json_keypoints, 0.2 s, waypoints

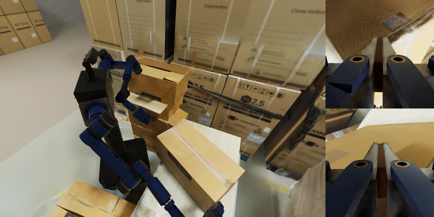R 567 -770 200, 60 36 -71, -74 -8 -67, 0. L 319 -184 295, 67 -32 -68, 75 25 62, 0. Camera 195 -957 1150, 18 73 -66, 97 -24 0
{"right": {"points": [494.5, -813.3, 285.2, 574.3, -769.3, 206.5, 559.5, -770.9, 193.2]}, "left": {"points": [239.5, -146.2, 376.2, 326.9, -181.7, 301.4, 312.0, -186.7, 289.1]}}

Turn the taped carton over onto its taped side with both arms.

{"right": {"points": [492.5, -809.7, 284.9, 571.5, -764.4, 206.2, 556.7, -765.9, 192.9]}, "left": {"points": [242.3, -146.1, 377.6, 330.7, -180.5, 303.4, 315.9, -185.6, 290.9]}}
